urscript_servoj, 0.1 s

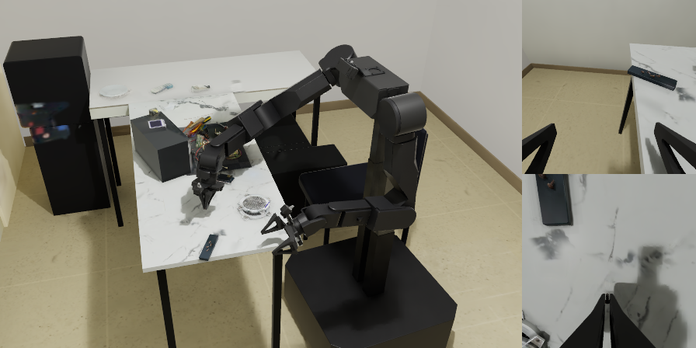R joints -57 10 60 -50 -47 19 67, 591 -38 57, 21 22 -95, 79 -61 4, 5. L joints -3 -4 2 104 6 -1 -32, 449 233 75, 94 0 -35, 1 -100 2, 99. Camera 905 1429 1213, -28 -78 -56, -94 34 0
servoj([-1.0034, 0.1788, 1.0396, -0.8772, -0.8271, 0.3322, 1.1769]) # right
rq_move(243) # right
servoj([-0.0553, -0.0731, 0.0320, 1.8158, 0.1052, -0.0109, -0.5499]) # left
rq_move(3) # left

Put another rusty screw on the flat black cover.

servoj([-1.0002, 0.0904, 1.0333, -0.8622, -0.8019, 0.2182, 1.1415]) # right
rq_move(255) # right
servoj([-0.0579, -0.0769, 0.0353, 1.8151, 0.1097, -0.0134, -0.5462]) # left
